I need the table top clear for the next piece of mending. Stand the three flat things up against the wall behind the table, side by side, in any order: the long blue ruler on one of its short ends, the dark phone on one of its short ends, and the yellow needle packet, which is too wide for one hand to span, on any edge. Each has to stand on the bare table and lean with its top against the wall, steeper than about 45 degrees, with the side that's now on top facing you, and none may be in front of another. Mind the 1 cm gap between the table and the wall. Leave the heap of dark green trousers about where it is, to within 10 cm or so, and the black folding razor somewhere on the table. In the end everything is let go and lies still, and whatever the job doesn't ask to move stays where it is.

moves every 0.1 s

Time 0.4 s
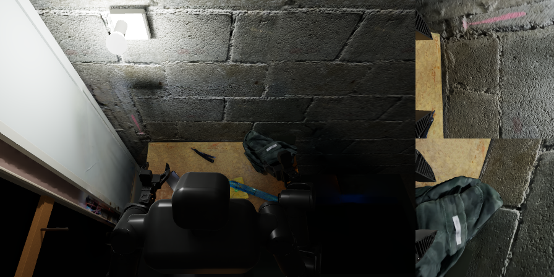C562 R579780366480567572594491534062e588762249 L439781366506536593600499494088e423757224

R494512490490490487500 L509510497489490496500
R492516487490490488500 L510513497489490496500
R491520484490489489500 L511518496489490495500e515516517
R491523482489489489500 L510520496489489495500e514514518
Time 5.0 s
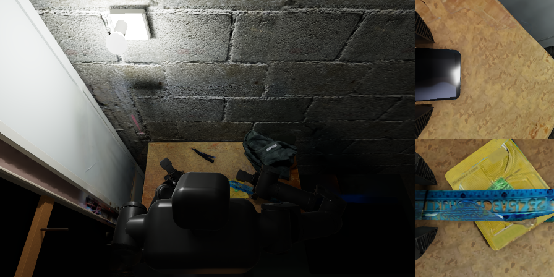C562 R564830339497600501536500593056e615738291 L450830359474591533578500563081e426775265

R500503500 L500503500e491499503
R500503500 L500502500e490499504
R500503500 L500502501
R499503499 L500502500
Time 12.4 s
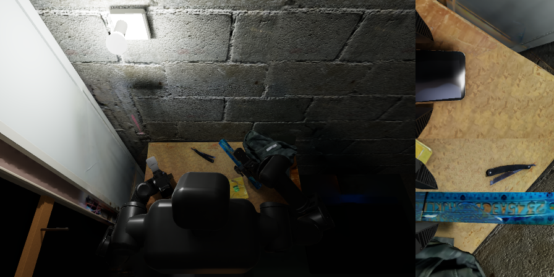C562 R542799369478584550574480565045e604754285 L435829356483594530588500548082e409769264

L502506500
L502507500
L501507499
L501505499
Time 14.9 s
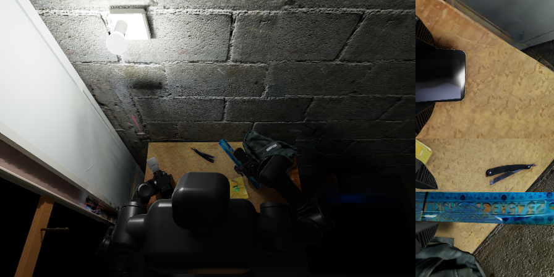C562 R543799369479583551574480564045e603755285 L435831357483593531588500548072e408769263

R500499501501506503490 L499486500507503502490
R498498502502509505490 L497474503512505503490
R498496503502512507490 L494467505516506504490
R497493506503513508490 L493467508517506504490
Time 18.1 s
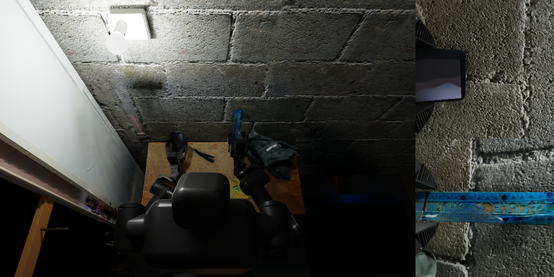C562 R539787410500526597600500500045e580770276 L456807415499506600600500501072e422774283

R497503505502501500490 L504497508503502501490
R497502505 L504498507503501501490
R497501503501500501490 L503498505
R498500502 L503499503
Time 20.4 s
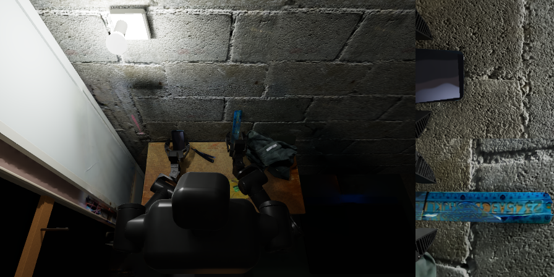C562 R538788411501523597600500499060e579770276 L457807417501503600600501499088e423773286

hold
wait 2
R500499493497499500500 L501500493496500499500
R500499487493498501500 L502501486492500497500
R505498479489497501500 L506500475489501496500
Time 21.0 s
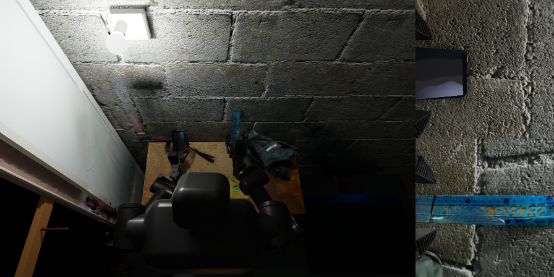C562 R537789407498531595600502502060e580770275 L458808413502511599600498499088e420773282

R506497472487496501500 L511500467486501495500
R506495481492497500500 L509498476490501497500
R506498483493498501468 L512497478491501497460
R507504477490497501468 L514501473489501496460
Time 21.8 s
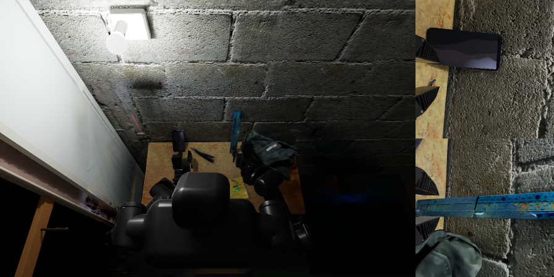C562 R540792388486558580599508511029e587767269 L470809391507543590599487499031e413771270

R510507478490498501500 L525501473490502495495
R510508478491498501500 L525502473489501496500
R510509478491497501500 L526502473489501496500
R508506487494499500500 L516500484494501498500
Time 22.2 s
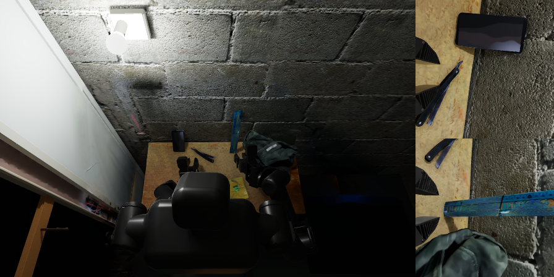C562 R542795379482568571598512514029e588766267 L480810381511556582598481500028e416772267

R509506489494499499500 L516501485494501498500e511503494
R506510481491497501500 L522504479491500497500
R510511480490497501500 L527503474490500496500
R509507488494499500500 L515502484494501498500
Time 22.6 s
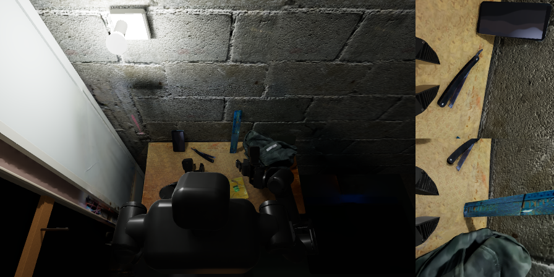C562 R544799372478575562597515517029e590765267 L488812372514565575598478501028e422774265

R509508490494499499500e516491501 L516502485494501498500
R508512482491497500500e522487502 L521504480491500498500
R511515480490497500500 L529504476489501496500e512503505
R507509488494498500500 L517502485494501497500e500501508
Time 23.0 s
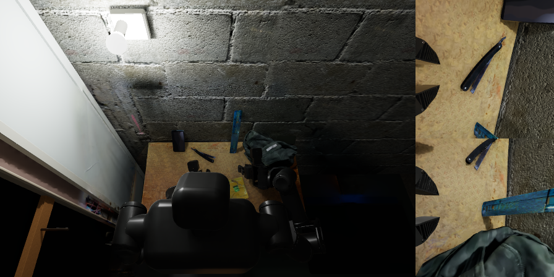C562 R546803366475581552597518518029e596762268 L497813364517573566596474503028e427775265

R507509489494498500500e518487503 L516502488494501498500
R507513484491497501500e524483506 L522506481490501498500
R510517481489497500500 L529505478489501496500
R506510488493498500500 L516504487494500498500e501501509
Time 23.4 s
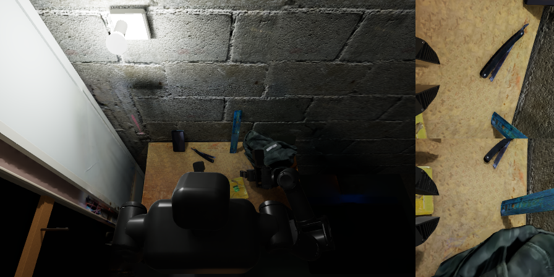C562 R549808360471586542596523519029e602757269 L505815357521580556595471506028e432775266

R505509490493498500500 L516505487493501498500e499501512
R505513485490497500500e518483511 L521508483490502498500
R507515486490497500500e521480512 L527506481489501497500
R507517485489496500500 L526508481487501496500
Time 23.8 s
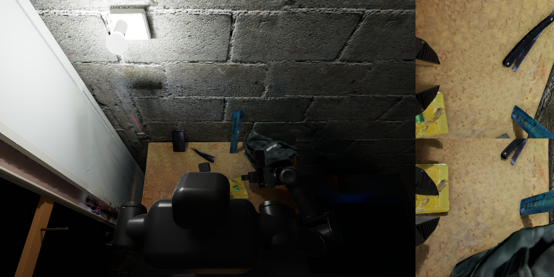C562 R550813354469591528594527520029e607752273 L515817349525587543594468509028e436776269

R505517484488496501500 L525509482487501496500e507501516
R505513489490497501500 L518508488490501497500e498500520
R503511492491497501500e510486518 L514508491491502498500
R502510493491497501500e511485520 L512508492491501498500
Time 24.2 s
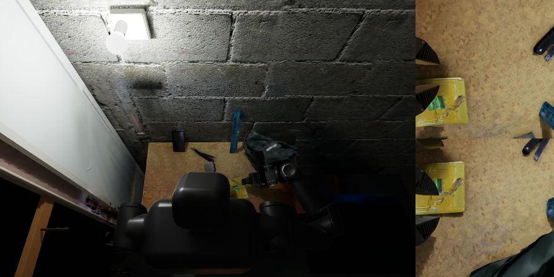C562 R551819349465593513593532520029e610749279 L523820343531591528593465513028e438776275

R504510494492497499500 L511507494492500498500e499499516
R502508494494497500500 L507506495493500498500e492499519
R502504497497499500500 L502505498497501500500
R500504498496499500500e505490512 L502505498496501500500
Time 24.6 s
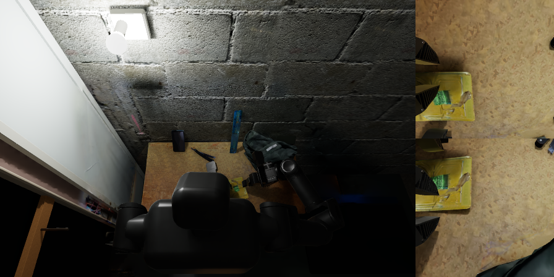C562 R551822347464593505592534520029e610747284 L526822341534592520592463516028e438776280

R499505498495498501500e505489517 L503506498494501499500e493498517
R502505499495498500500 L503505500494500499500e490497521
R501505498495498500500 L500506501496501500500
R499505498495498500500 L502505499495501499500
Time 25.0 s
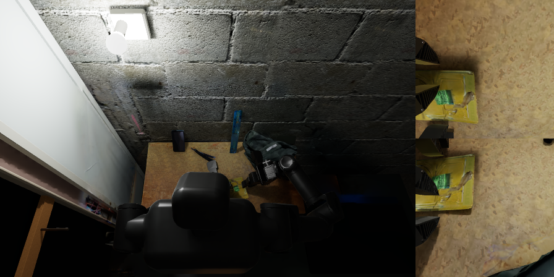C562 R551824346464593497591536520029e611745290 L528824341536593511591463518028e436775286

R499504498495498500500e500493515 L502505499495500499500
R499503499497499500500e504490512 L501503501497500499500e489495518
R503501501 Le487496517
L496502502
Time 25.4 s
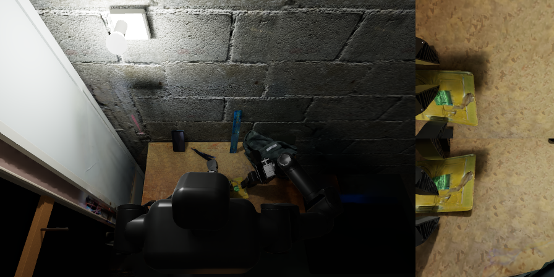C562 R550825346463593493591538520029e611743294 L528825341537593508590462520028e434774291

hold
hold
hold
hold
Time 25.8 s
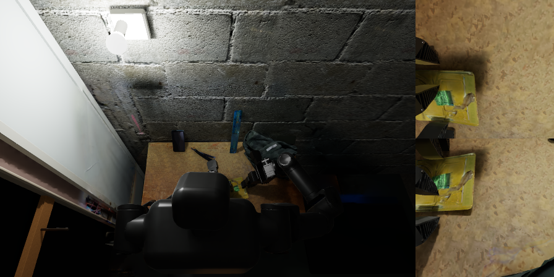C562 R551825346463593493591537520029e611743294 L528825341537593508591462519028e434774291

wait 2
R500504499 L503505500
R500509498 L505509500
R497508498 L506507500
R494504498e502497503 L506503501e496495516
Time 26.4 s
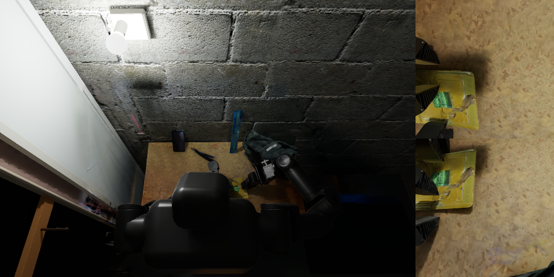C562 R550827345463593493591537520029e611744293 L530828340537593507590462520028e435774292

R493501499e503494504 L507500502e494494520
R494500498 L504501504
R494500498 L505500502
R494500498 L506500501
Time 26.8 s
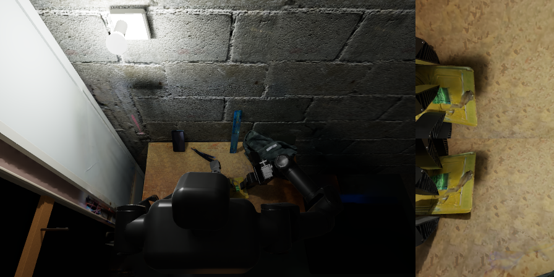C562 R549828345465593493591536520029e611742294 L532828341537593508591463520028e434772297

R493498498 L505499500e497495513
R492497498 L504498499e494494515
R492493498 L503494499
R492489498e505492503 L503490499
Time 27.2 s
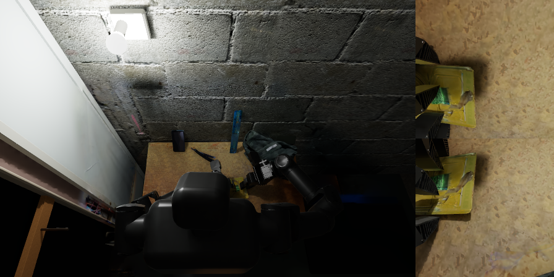C562 R549826345465593493591536520029e612742294 L532827341535593508591464520029e433771300

R493483499e507489503 L505482500
R494479499 L505477500e496494513
R494486499 L505483501e496494513
R493494499 L504491501
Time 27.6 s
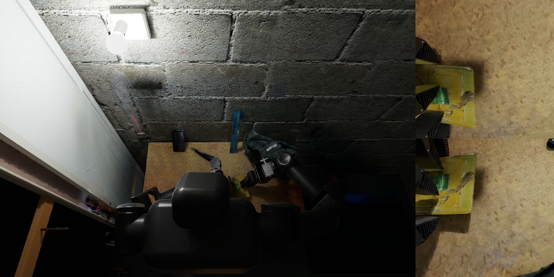C562 R549821345465594494591535520029e614738295 L532822342536593508591464520029e431769303

R493497498 L504496499
R493498498 L505496499
R493498498 L505497499
R493498498 L505497499
R494498498 L505496499
R494498498 L505496499
R492493499504501503500 L504492500505501499500
R491488500508501503500 L503487502509502500500
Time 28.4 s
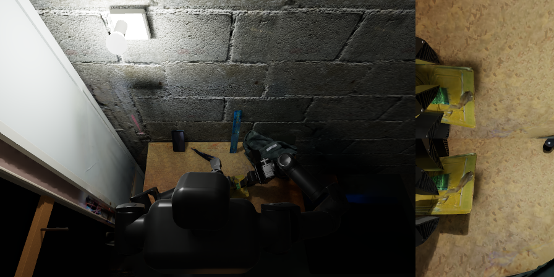C562 R549820346465594498591535520029e615737293 L531821342535593513591463518029e430769304

R486483504513501504500 L499482506513503500500
R482481509516502504500 L495480512516504501500e485493510
R477481514516502504500 L490480518517504501500e481490513
R473482519516501504500 L487481524517504501500
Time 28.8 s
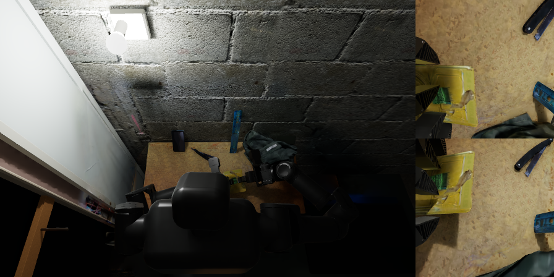C562 R544813353464591521592531525029e619734286 L527814349533589532593463506029e424767306

R479488511509500504500 L493488515510503500500
R478491512508500504500 L492490516509503500500
R474490521512501504500 L488489523512503500500
R472489519510501504500 L488489522511503500500
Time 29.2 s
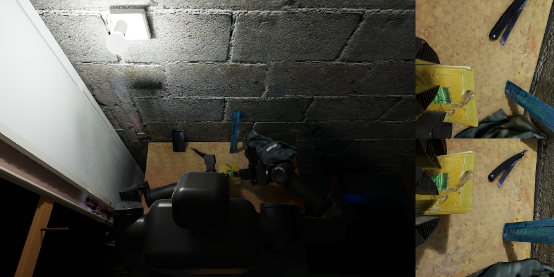C562 R538810361463586536592528528029e617737285 L520811359533583545594465498029e418764308

R473490518509501504500 L488490521511503500500
R471491523511501504500 L487490525512503500500
R471491522511500504500 L486491525511503500500
R471492523510500504500 L487492526511503500500
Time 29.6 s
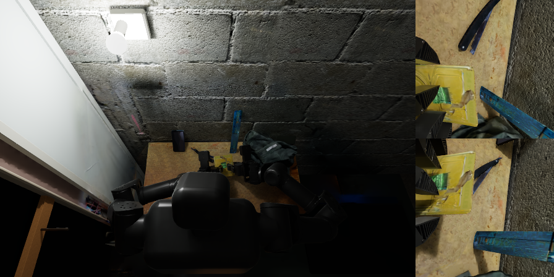C562 R530807372463578550592524530030e612744286 L513808370533575557594467490029e411761309

R470493525510501505500e478526502 L487492527511503501500
R470494524510501505500e477525501 L487494526510503501500
R471494523510500505500 L488494526511504500500e490496496
R471495524511500504500 L487495526511504500500e491498495
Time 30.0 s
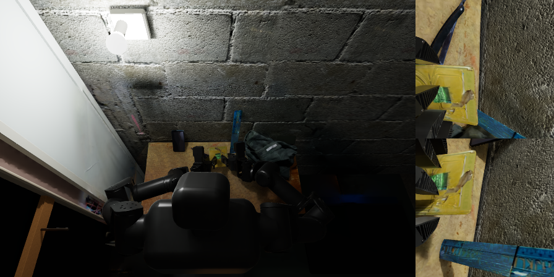C562 R523805385463568564592521532030e604753288 L505806383533565568594472481029e406758309

R470495523510500504500 L487497525510503500500
R470496523511500504500 L488498526511503501500
R471496525512500504500 L489497528512503501500
R473498520510500504500 L491499522510503500500
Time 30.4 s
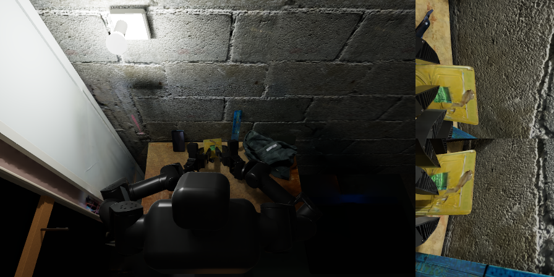C562 R516804397464555576593516533030e596759290 L498805396534553578594477475029e403756309

R476498517509500504500e477515500 L494500519510503500500
R479499515509499504500e478514498 L497500517510503501500
R481500512508499504500 L499501514508503501500
R484500510506500503500 L502501510506503500500
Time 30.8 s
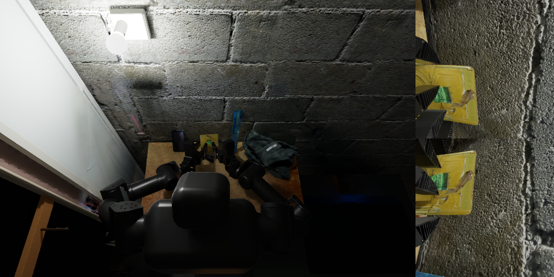C562 R511805404464543583593514533030e589763291 L493805404534543584594483470029e402756308

R487499503503499503500 L505501504503503499500
R489499503504499503500 L507500503504503499500e505506496
R489499505506499502500 L507500504505503500500e507507496
R488501503505499502500 L506502503504502500500
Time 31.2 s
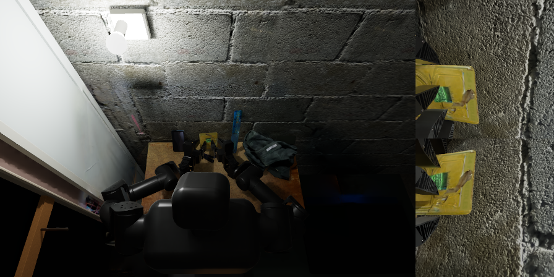C562 R510805408465537586593512533030e586765291 L492805407536537586593486467029e403757308

R489499502504499503500 L507500503504502499500
R489499501503499503500 L507500503504502499500
R489500501503499502500 L507501502503502500500
R489500502504499502500 L507502502503502500500
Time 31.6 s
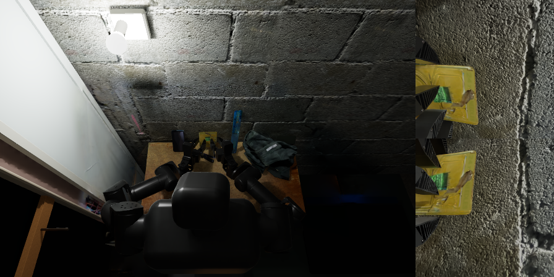C562 R510805410465532588594511533030e583766291 L492805410536532588593489466029e405758307

R490499501503499502500 L508501501503503499500
R490499499 L509501498
R491498498 L509500497
R491497497 L509499496
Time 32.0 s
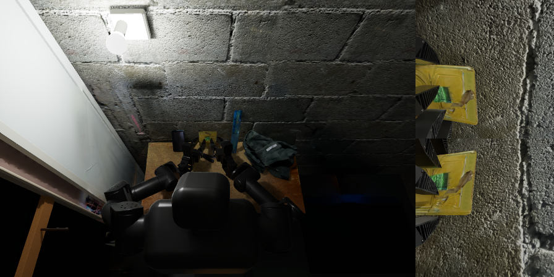C562 R509806411465530589594511533030e582767291 L492806411536530588593489465029e406759307

R491496497 L509499496
R491496497 L509499496
R491496497 L509499496
R491496497 L509499496
R491496497 L509499496
R491504500 L509506499
R491511503 L509513502
R491514503 L509517502
R491513503 L509516502
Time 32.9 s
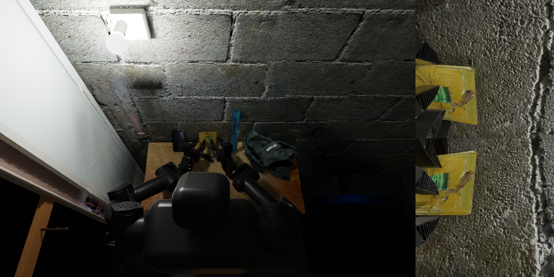C562 R509811413465530589594511533030e579767292 L492811413537530588593489465029e408760308

R491510502 L509512501
R491507501 L508509500
R491503500 L508505499
R491501499 L509503498
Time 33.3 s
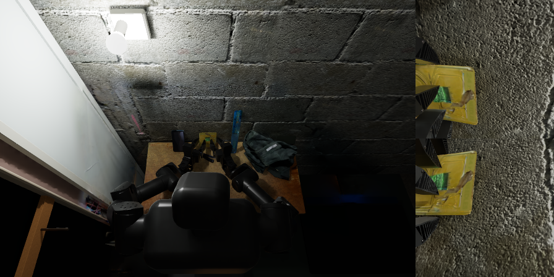C562 R509814414465530589594511533030e577768293 L492814414537530588593489465029e411761308

R498499499 L503501497
R504498498 L496501497
R507497496 L494500494
R509497495 L491498494
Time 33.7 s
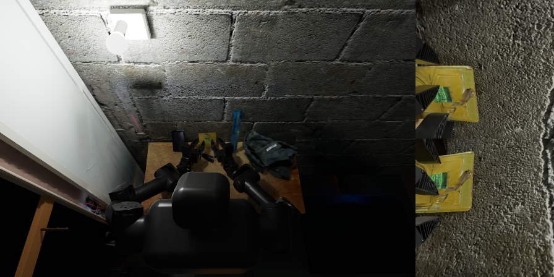C562 R511814413463530588593512535029e580767292 L490814412539530587592488463028e408761307

R507495485 L494495485
R504492476 L496492477
R503490469 L501491469
R504489469 L503491468e486501481
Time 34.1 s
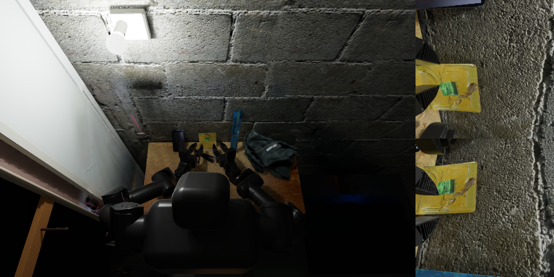C562 R513810403463530588593512535029e586766285 L488811403538530587592488463028e402759302

R503491472e511498476 L503492472e489502482
R504493478500500500531e508499479 L501494478499499500532
R506494483500500500532 L499494484500499500532
R507495488500500500524 L501495487500500500524
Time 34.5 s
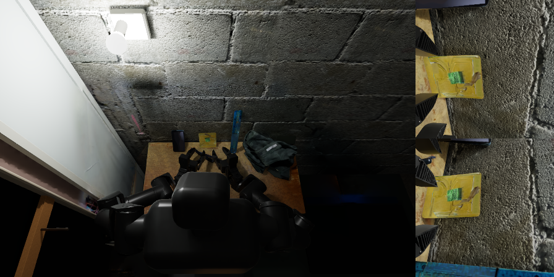C562 R514808395463530588593512535055e590765278 L489808394538530587592488464054e399759297

R505496490500501500509 L500498489500500500509
R504497492 L500497491
R503497493 L499499493
R504497495 L500498495
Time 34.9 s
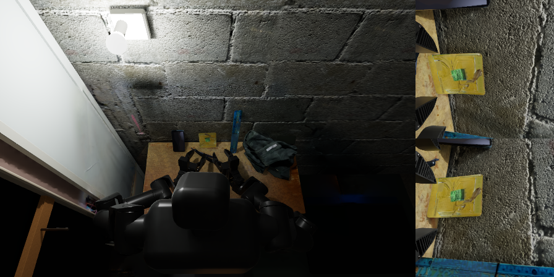C562 R515807391463530588593512535060e592764276 L489807391538530587592488463059e397759296

R504497495 L500498495
R504497495 L500499494
R503498495 L499500494
R502498497 L500500496
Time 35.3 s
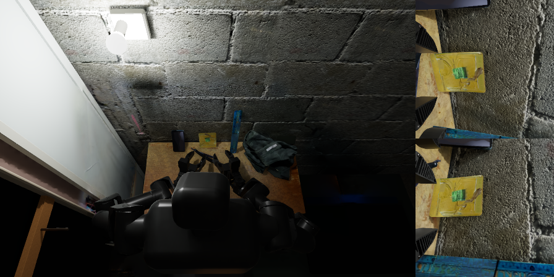C562 R516806389463530588593512535060e594763274 L489806389538530587592488463059e396759295

R502499499
R502499500
hold
hold
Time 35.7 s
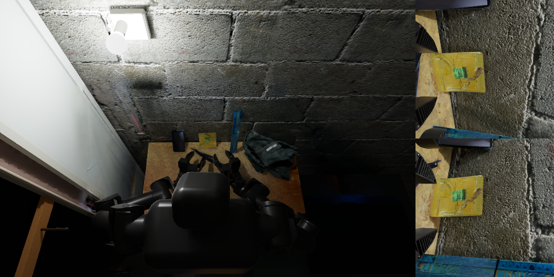C562 R516806389463530588593512535060e594763274 L489806389538530587592488464059e396759295

hold
hold
hold
hold
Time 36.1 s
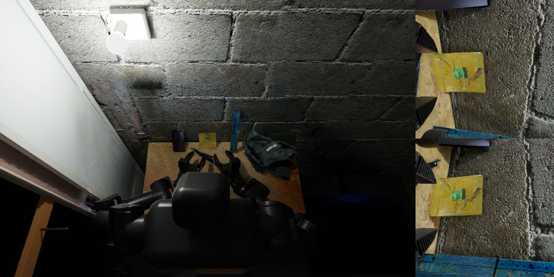C562 R517806389463530588593512535060e594763274 L489806389538530587592488464059e396759295

hold
hold
hold
hold
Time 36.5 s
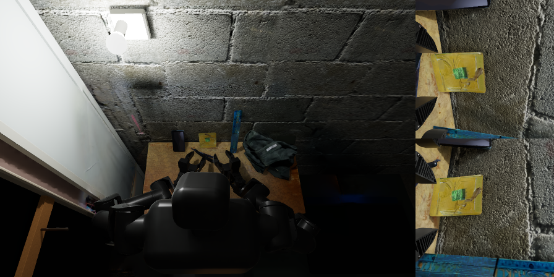C562 R517806389464530588593512535060e594763274 L489806389538530587592488464059e396759295

done
